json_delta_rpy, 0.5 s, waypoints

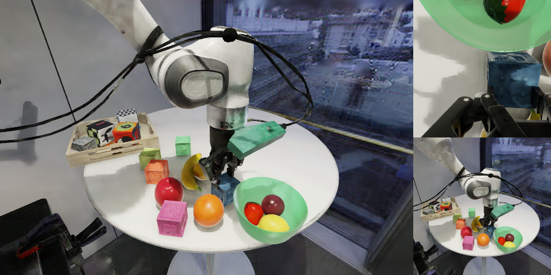R 552 -168 55, 0 1 -100, -99 11 0, 45. Camera 253 -419 400, 60 63 -48, 72 -69 -1

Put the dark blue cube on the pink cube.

{"arm": {"position": {"x": -13.2, "y": 0.9, "z": 97.0}, "rotation": {"roll": 0.0, "pitch": 0.7, "yaw": -3.5}, "grip": 0.05}}
